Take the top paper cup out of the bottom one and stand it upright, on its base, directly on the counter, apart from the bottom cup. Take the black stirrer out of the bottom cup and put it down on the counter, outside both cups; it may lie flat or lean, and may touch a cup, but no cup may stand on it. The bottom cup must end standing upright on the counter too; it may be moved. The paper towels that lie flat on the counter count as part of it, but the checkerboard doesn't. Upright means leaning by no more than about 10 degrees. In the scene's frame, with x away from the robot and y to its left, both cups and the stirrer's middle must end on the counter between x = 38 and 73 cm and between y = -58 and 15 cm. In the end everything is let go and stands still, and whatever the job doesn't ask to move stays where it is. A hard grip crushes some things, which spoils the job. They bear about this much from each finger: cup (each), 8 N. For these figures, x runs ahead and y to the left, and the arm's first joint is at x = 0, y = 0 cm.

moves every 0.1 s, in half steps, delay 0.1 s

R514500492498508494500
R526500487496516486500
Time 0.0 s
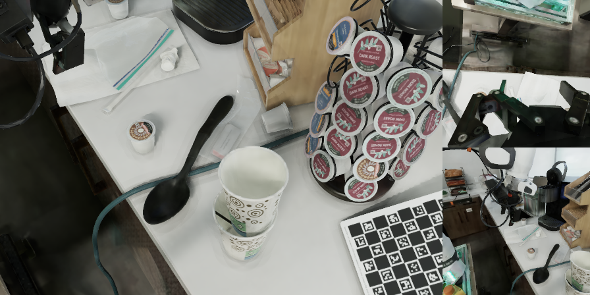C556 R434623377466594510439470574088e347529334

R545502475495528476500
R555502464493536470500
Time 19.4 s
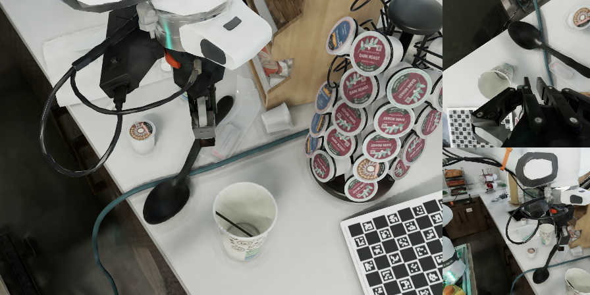C556 R495635346505599488492512599019e378532347

R546514431513478528500
R539510453511484522500
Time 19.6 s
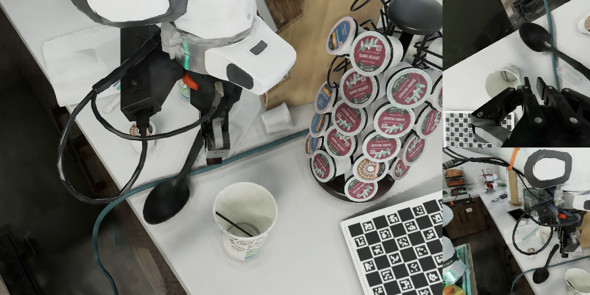C556 R497636339498599489486510599019e384534346

R535508463511486518500
R531504469511486516500
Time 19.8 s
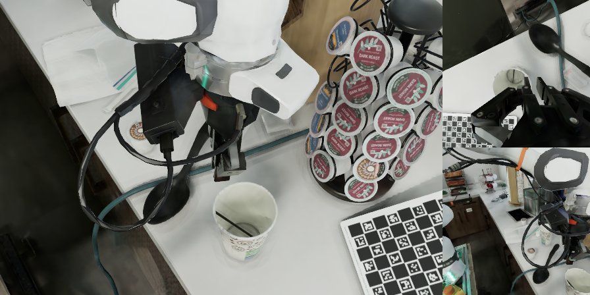C556 R499638335492599490483509598019e390536345

R527502473512486514500
R525500473512488512500
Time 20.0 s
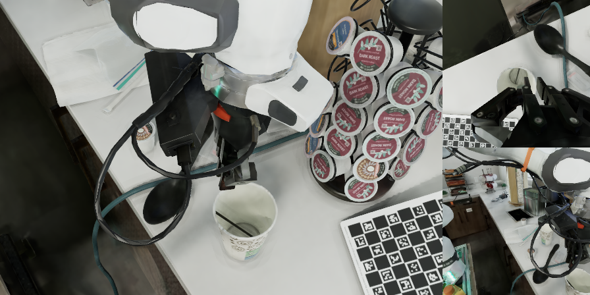C556 R501639332488599490479507598019e394539344

R521500477512490510500
R519498483512492508500
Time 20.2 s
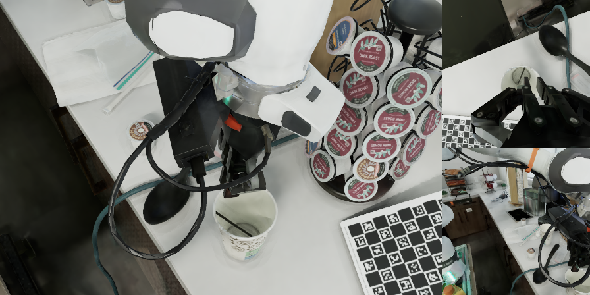C556 R502639330485598490477506597019e397540343

R516498487510492506500
R516498489510492506500
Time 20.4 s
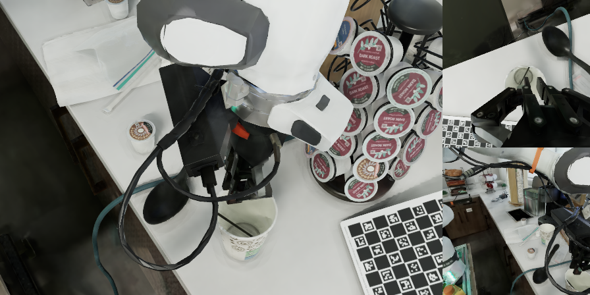C556 R503640328483598490476505597019e399542343

R514498488510494506500
R512498486510494506500
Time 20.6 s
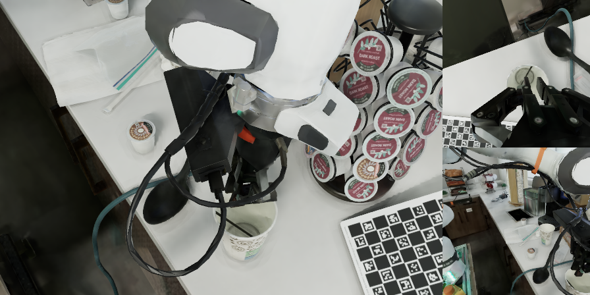C556 R504640327482598490474505597019e401543343

R510496490510494504500
R508496494510496502500
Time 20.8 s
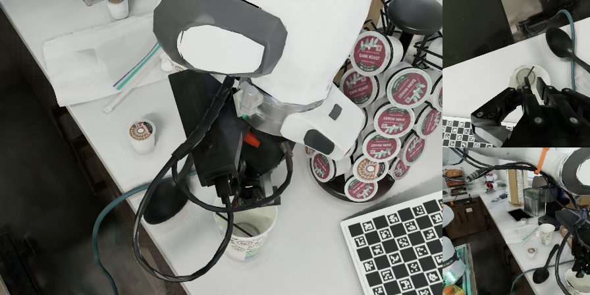C556 R504640326480598491474504596019e402544342

R506494500510496500500
R504494502510498500500
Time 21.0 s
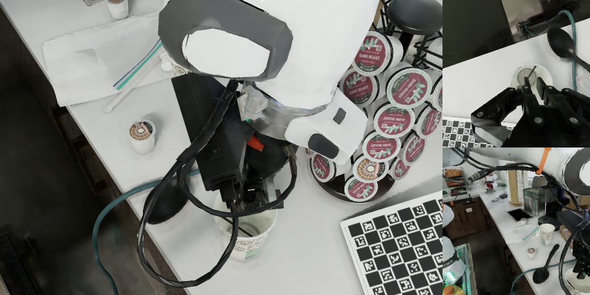C556 R505640325480597491473504596019e403545342

R502494502510498500500
R502494502510498500500
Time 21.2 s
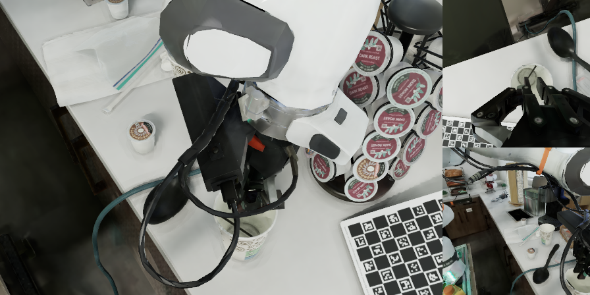C556 R505640325479597491473503596019e403545342

R502494502508498500500
R502498502
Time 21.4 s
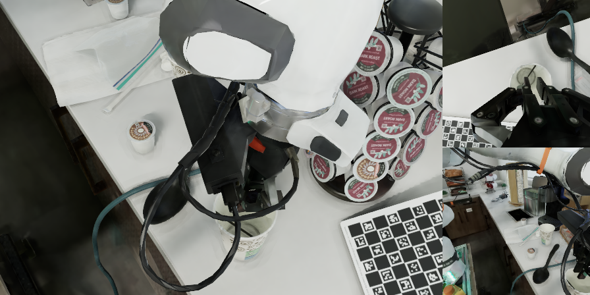C556 R505640325479598493473501596019e403545342

R502500504
R500502506
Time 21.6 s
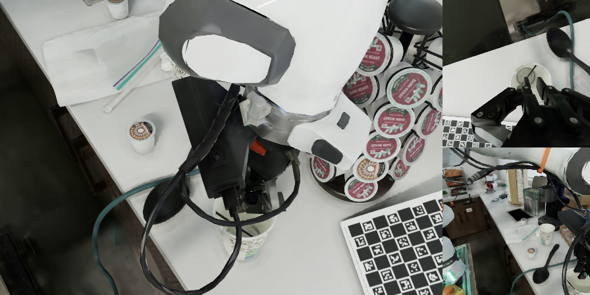C556 R505639325479598494472500596019e403545341

R500502506
hold
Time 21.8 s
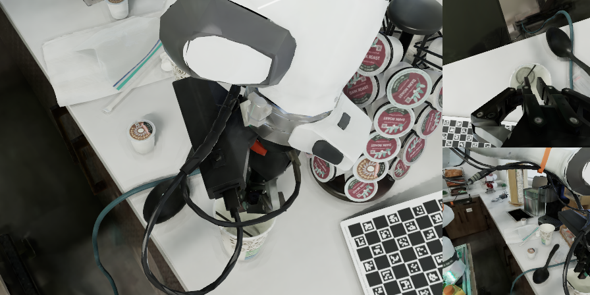C556 R505640325479598495472499596019e403545341

hold
hold
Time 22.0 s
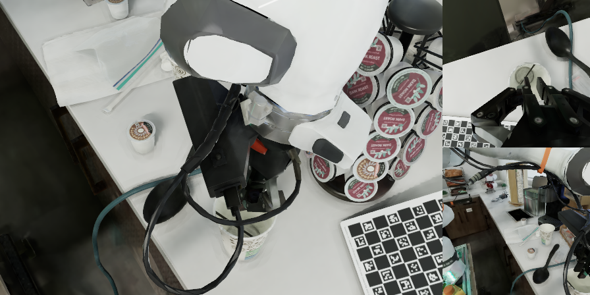C556 R505640326479598495472499596019e403545341

hold
R498508500498510498500
R498516502498520498500
R498528504498536500500
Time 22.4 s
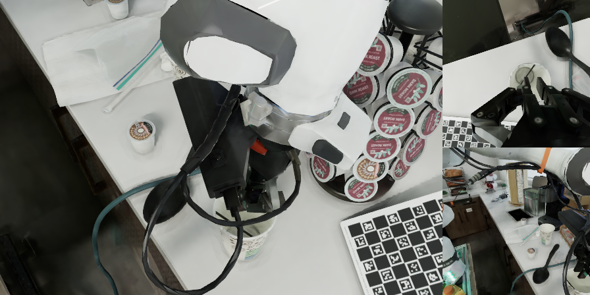C556 R505640326479598495473499596019e403545341

R498540504498544500500
R494558502498540498500
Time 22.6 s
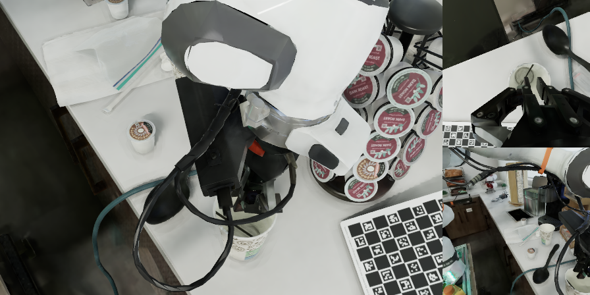C556 R505641326479598497481499598019e404546341

R492570500498532498500
R490572498498522496500
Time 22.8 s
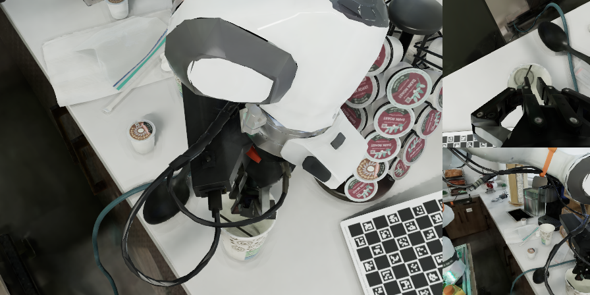C556 R504645327478597499490499599019e405547340

R488568498498514496500
R488552496496508496500
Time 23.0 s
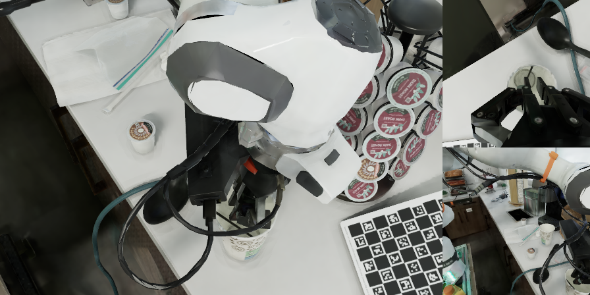C556 R504650327477597500494498600019e406548340

R488538496496506496500
R492526498496506496500
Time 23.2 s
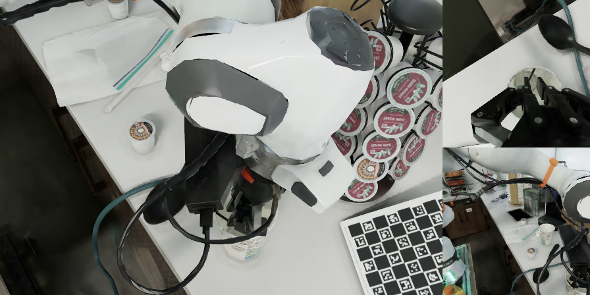C556 R503654327477597501495498600019e407548340

R492518496496506496500
R494514496496506494500
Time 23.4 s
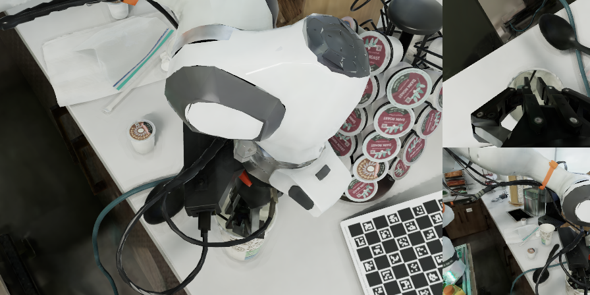C556 R503656327477597501495498600019e407548340

R496512496496506494500
R496508496496504496482
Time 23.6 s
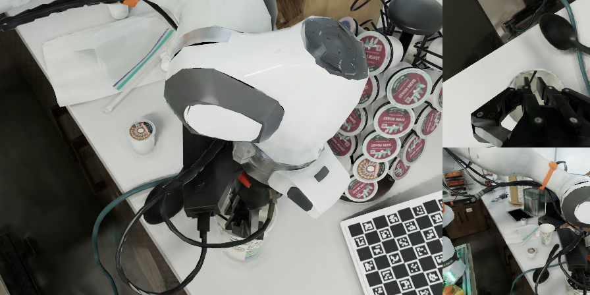C556 R503656327477597501495498600019e407548340

R496504498496504496482
R496504498496504496485
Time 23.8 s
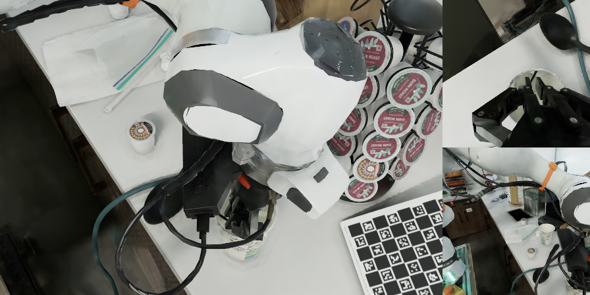C556 R503657327477597501495498600010e407548340

R494504498496504496495
R494502498496504496500
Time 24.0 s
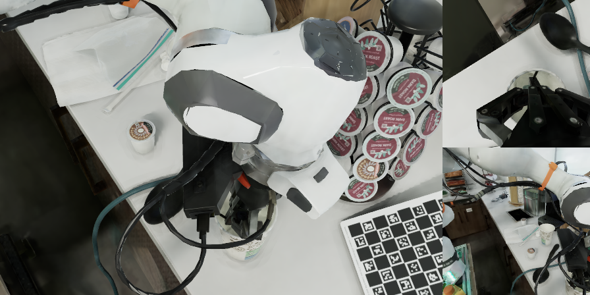C556 R503657327477597501495498600002e407548340

R494502498496504496500
R492486498496504496500
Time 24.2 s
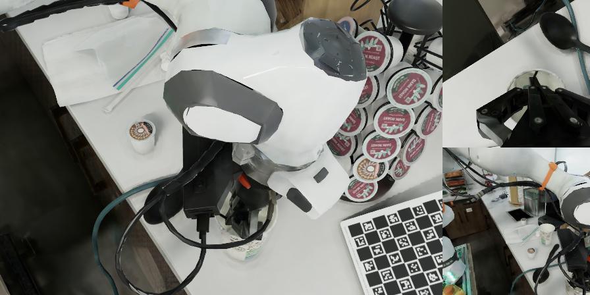C556 R503657326478597500496499600002e407548340

R488468500
R486436502
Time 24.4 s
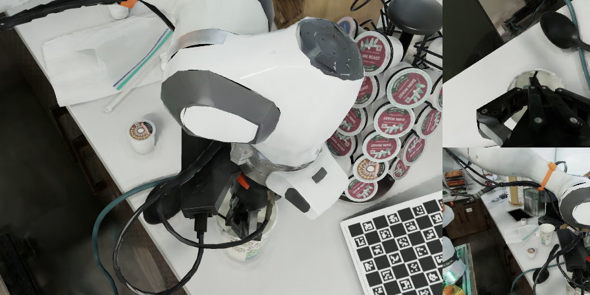C556 R503656326478598500497499600002e406548340

R486406502
R482380503
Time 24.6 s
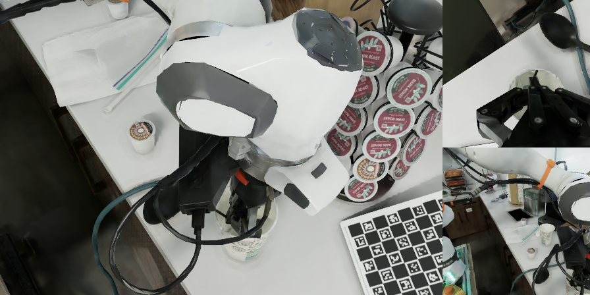C556 R503653326480598500497500600002e405546341

R480364503
R482364503
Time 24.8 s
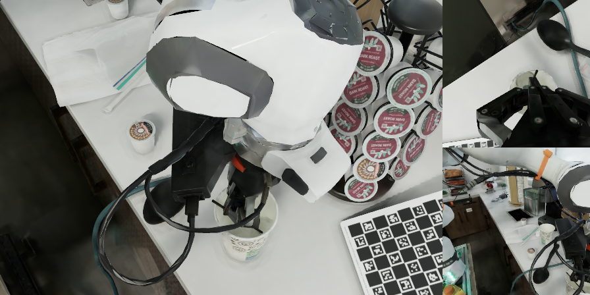C556 R502645326480598499497500600002e402544341

R486370504
R490412504
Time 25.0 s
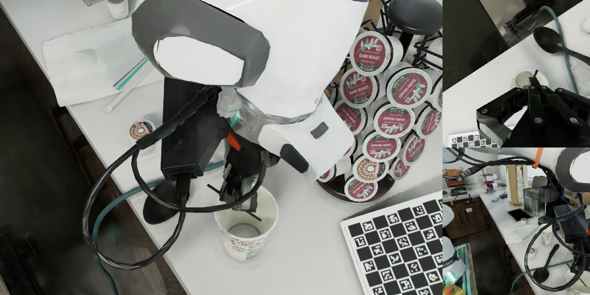C556 R501635326481598499498500600002e398541342

R494450504
R498480504
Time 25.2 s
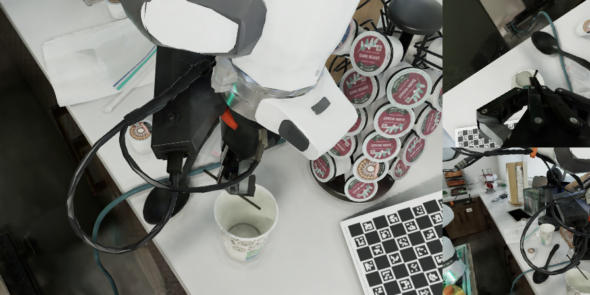C556 R500628326481598499498501600002e396540342

R498494502
R500496502
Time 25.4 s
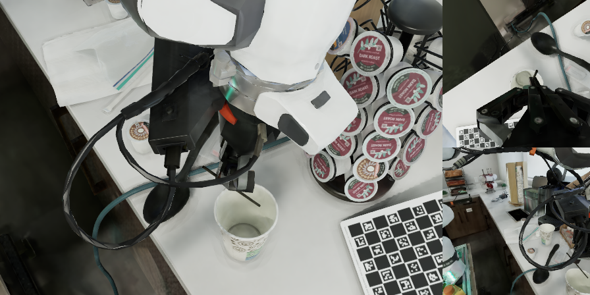C556 R500627326481598499498501600002e396540342

R502496502
R506496500
